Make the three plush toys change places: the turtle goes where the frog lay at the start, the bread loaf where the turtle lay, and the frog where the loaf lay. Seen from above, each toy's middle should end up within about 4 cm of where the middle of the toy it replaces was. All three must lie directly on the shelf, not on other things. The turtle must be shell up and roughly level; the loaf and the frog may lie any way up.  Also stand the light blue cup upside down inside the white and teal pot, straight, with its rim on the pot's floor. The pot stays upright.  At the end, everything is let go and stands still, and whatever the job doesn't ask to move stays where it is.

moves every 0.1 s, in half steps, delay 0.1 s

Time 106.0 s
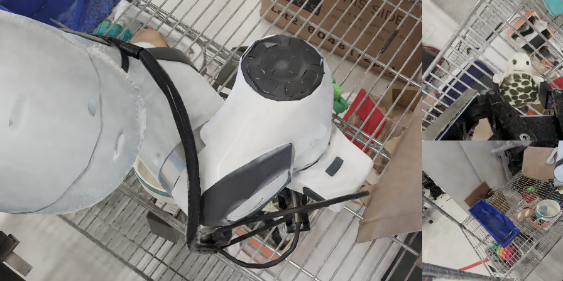C565 R523715330512599501491500600048e445573277

R495512586497540503490
R496512576497534503490
R501520582497536503490
R503526580497536503490
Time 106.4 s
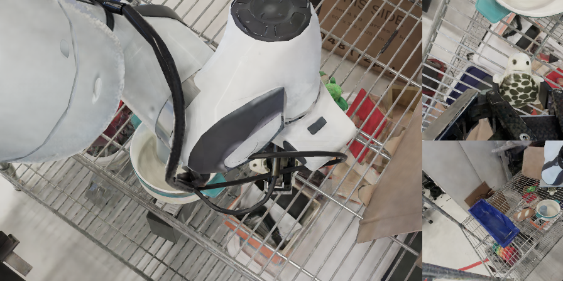C565 R521714342512599499508500600048e442577283

R508528578497534503490
R510526557498524501490
R508536542498522501490
R509540528498520501490
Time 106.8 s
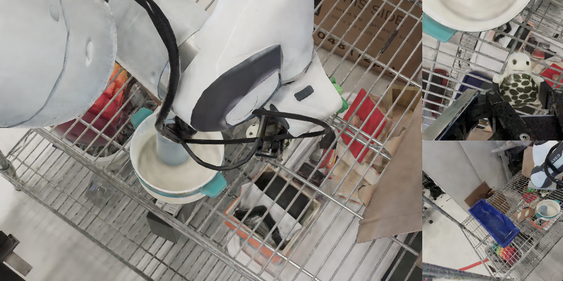C565 R521716352512599497522500598048e440584288

R506542523497520503490
R505538518499518504490
R502534513499514504490
R502530507499510504490
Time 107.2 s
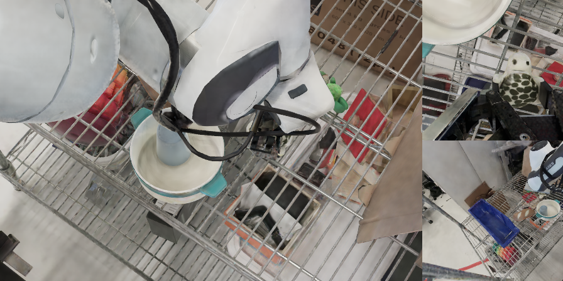C565 R521721354512599496530500595048e441589291

R499528502497508503490
R499526502497506503490
R498526501499506504490
R499522502
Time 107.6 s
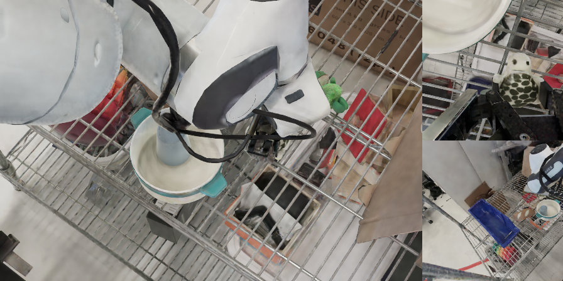C565 R520724354512599495532501595048e441591292

R501518504
R503512505
R504510507
R504508507
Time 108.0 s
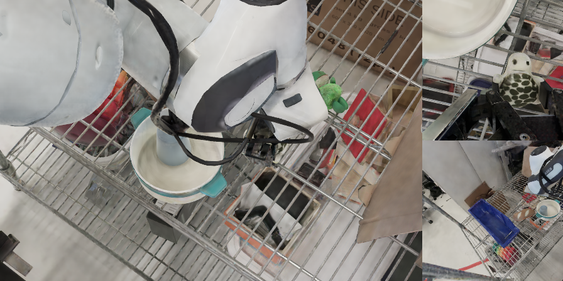C565 R520726353511599495533501594048e441592292

R504508507
R503508505
R502508501
R501504498
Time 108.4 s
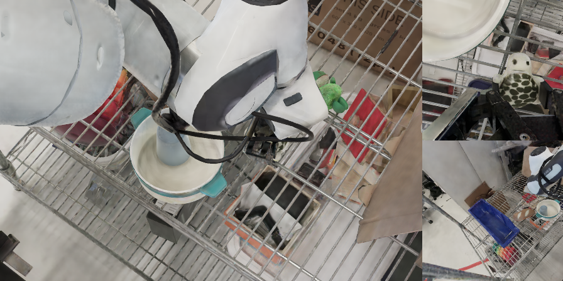C565 R520726354511599495534501594048e441593292

hold
hold
hold
hold
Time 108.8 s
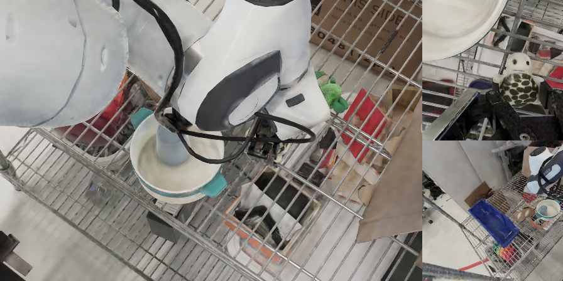C565 R521727354510599495534501594048e442594293

hold
hold
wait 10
R499498498500500500526
R499498498500500500526
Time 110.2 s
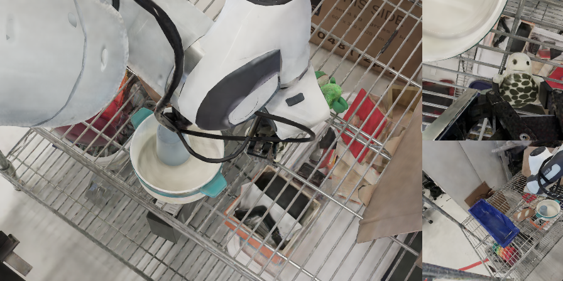C565 R520727354510599495534501594048e442594293

R499498498500500500526
R499498498500500500520
R499498498500500500511
hold
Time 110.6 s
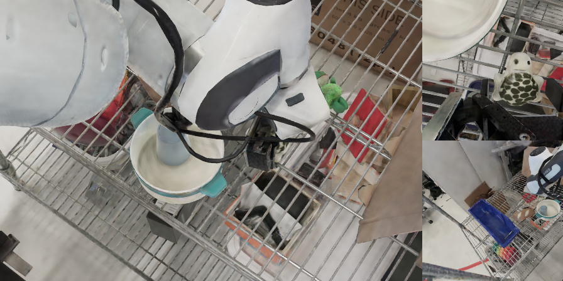C565 R520727354510599495534501594072e442594293

hold
hold
hold
hold
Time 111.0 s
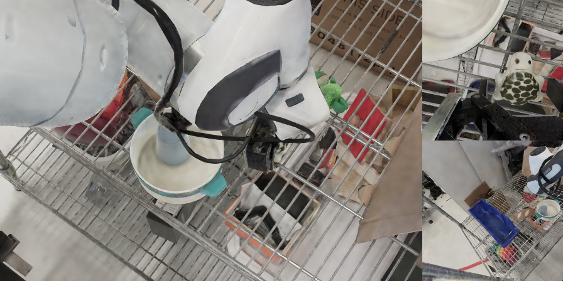C565 R520727354510599495534502594073e441593292

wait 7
R499476498502504501500
R493452494502508501500
R488416497507522504515
R481390501510534507515
R457396512512540510513
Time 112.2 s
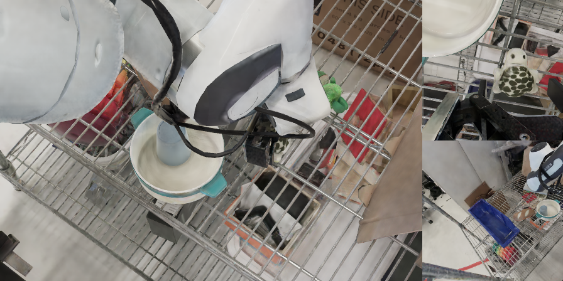C565 R520721355510599497539499592080e441589291

R437412521509542511500
R426438526507540511500
R416470538507538511500
R416492546505540510500
